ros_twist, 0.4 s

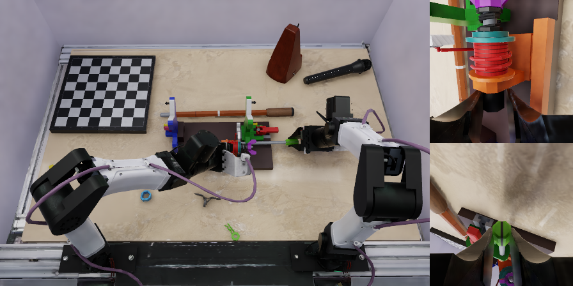R 331 -245 40, 36 25 -90, -93 -1 -37, 18. L 297 -16 73, 56 -57 -60, -74 0 -68, 25. Camera -165 -13 957, 48 1 -88, 0 -100 -1

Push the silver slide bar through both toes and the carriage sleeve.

right_twist: {linear: {x: 0.001, y: 0.068, z: -0.001}, angular: {x: 0.00, y: 0.00, z: 0.00}}
right_gripper: {position: 0.004}
left_twist: {linear: {x: 0.000, y: 0.003, z: 0.000}, angular: {x: 0.01, y: 0.00, z: 0.00}}
left_gripper: {position: 0.013}
